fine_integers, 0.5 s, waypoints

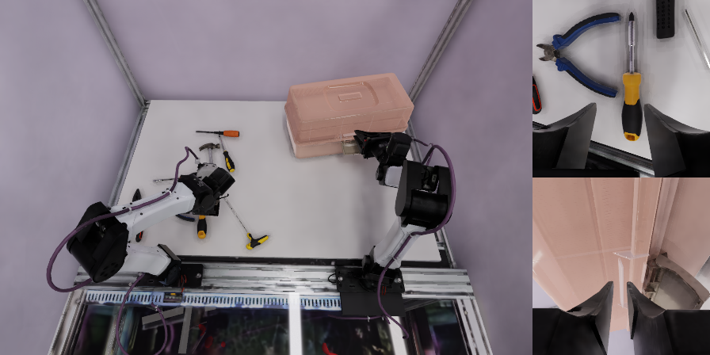R 472 -308 139, 94 18 -29, -29 -5 -96, 17. L 203 234 74, 46 31 -83, 8 -95 -31, 57. Camera -205 -8 944, 52 2 -85, 3 -100 -1
47195,-30783,13884,-15220,12644,-9346,1673,20269,23379,7416,-27342,3,-6792,5701

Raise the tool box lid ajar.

46990,-30588,13884,-15223,12748,-9382,0,20289,23359,7437,-27315,-90,-6861,5750
